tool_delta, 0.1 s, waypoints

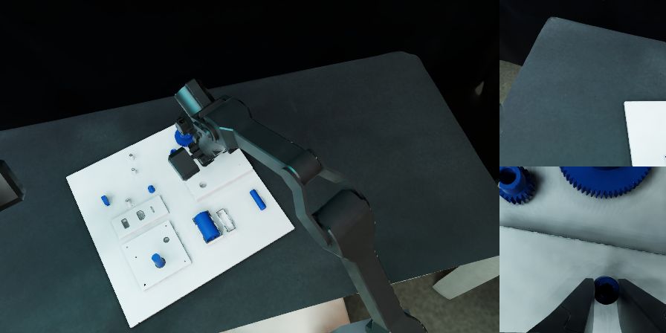R -109 758 454, -26 92 30, 76 0 65, 9. L -436 513 239, -40 62 67, 85 -1 52, 86. Camera 807, -1 88 48, 100 2 0

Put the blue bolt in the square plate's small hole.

R503500494500500499491 L500500500499500501500
